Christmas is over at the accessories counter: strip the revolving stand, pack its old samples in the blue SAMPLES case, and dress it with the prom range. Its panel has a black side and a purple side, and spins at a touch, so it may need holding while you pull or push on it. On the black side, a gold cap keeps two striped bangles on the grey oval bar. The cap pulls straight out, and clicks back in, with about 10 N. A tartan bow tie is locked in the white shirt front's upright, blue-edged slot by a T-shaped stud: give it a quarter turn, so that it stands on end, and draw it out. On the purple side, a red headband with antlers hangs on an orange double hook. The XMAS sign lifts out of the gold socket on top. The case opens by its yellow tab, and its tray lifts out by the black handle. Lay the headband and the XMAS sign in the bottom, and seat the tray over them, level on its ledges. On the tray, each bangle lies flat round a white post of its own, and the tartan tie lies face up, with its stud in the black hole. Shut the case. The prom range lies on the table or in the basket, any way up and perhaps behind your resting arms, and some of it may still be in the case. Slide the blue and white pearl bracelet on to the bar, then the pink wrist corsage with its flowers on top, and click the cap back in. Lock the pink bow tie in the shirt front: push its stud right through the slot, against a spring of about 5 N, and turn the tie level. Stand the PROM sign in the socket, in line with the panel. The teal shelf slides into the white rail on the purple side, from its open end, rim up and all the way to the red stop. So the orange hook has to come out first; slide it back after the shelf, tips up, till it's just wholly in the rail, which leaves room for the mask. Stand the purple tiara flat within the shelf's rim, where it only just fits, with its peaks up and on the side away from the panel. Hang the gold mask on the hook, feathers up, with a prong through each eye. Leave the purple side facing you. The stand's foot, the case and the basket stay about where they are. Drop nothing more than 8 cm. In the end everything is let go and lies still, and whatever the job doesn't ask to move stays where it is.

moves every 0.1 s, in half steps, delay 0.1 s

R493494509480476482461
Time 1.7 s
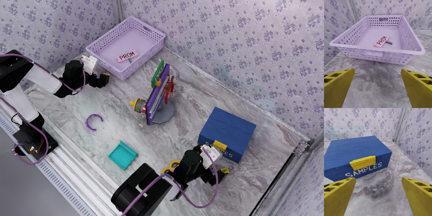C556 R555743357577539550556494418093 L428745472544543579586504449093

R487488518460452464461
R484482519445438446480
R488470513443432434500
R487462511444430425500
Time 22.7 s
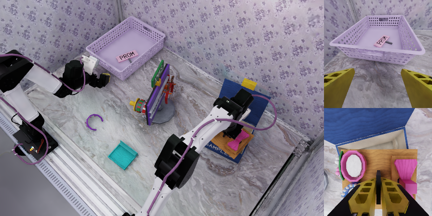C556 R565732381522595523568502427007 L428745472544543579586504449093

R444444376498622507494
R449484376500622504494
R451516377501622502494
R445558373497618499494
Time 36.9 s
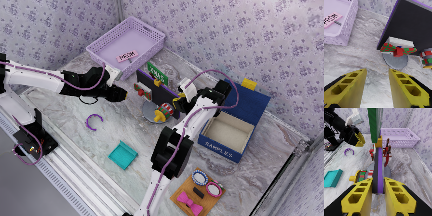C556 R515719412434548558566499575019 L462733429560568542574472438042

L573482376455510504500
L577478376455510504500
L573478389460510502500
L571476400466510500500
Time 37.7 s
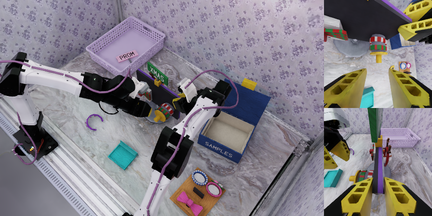C556 R515719412434547558566499575019 L488725399567573512564451441042

L511524489492500507500
L510508492494500502500
L508498493
L506496493
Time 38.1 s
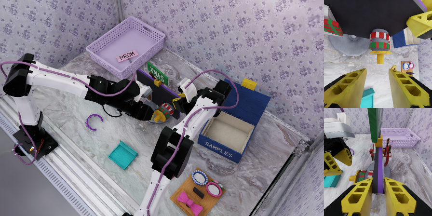C556 R515719412434547558566499575019 L489729398564576510566452442042

L506498493
L506498493
L507498495
L505500496
L500504496
L497506497
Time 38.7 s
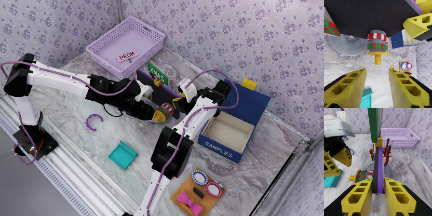C556 R515719412434547558566499575019 L490728398565575510566450443042

L497504499
L497504499
L497504499
L498504501
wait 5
L517510506500500496500
L536522510498500490500
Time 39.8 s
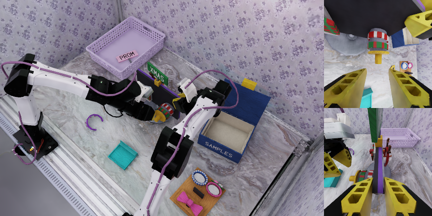C556 R515719412434547558566499575019 L490729398564576509566451443042

L543532511499500492500
L547532510498500490500
L538516511498500490500
L537502512499498487500
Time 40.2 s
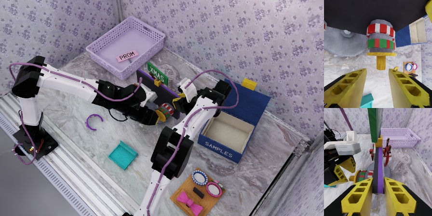C556 R515719412434547558566499575019 L493737397562578508567452443042

L534490515499498487500
L532490516502498489500
L525490516500498489500
L519490516501498491500
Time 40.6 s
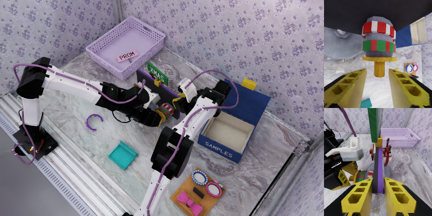C556 R515719412434547558566499575019 L496739397563577507566451443042

L515488516501498491500
L514486514501498491500
L514486514501498491500
L514486514501498491500
L511488513502498493500
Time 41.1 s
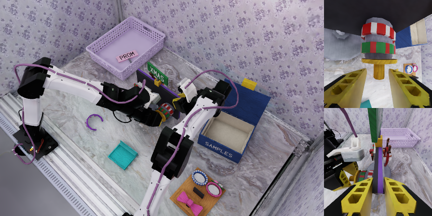C556 R515719412434547558566499575019 L497739397564576508566450443042

L509492507
L505494502
L503498501
hold
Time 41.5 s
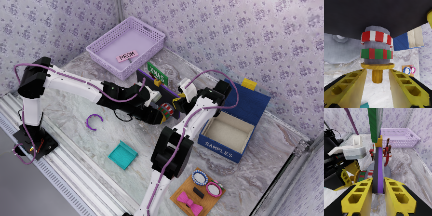C556 R515719412434547558566499575019 L498738399566575508565449444042

hold
hold
L500502500500502500460
L498502501500502500460
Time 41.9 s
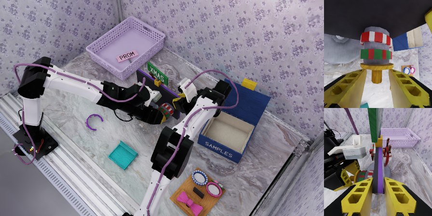C556 R515719412434547558566499575019 L498738399566574508565448444031

L500502500500500500481
L499502498500500500482
L499502498500500500482
L499502498500500500482
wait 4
R505500502501502497500 L489512476494508507490
R510500505502502495500 L478522455490514512490
R515498505504502494500 L471528440487518516490
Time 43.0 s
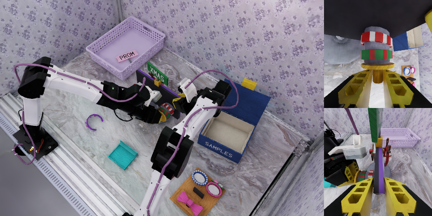C556 R515719412434547558566499575019 L498738399566574508565448444018

R517498506503504492500 L462536429484522519490
R522498507505504492500 L455542415479526523490
R524498508505504490500 L446550398477532528490
R527498509505506490500 L442556387475534529490
